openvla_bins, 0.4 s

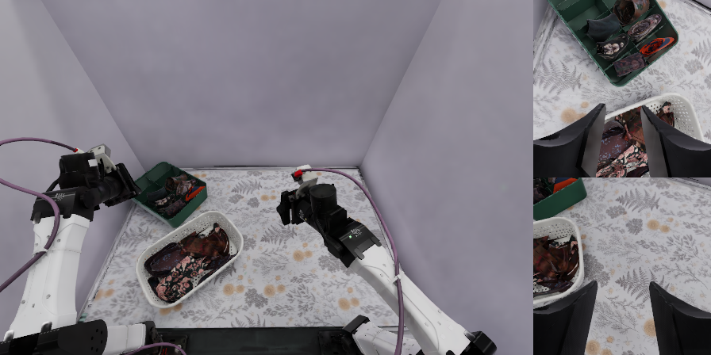R 63 85 672, -48 -32 82, 87 -27 41, 53. L -415 43 672, -14 -16 98, 92 -38 7, 37. Camera 854, 0 -67 -74

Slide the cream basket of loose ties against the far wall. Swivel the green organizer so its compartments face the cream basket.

104 132 153 116 122 122 143 109 125 159 116 118 109 88
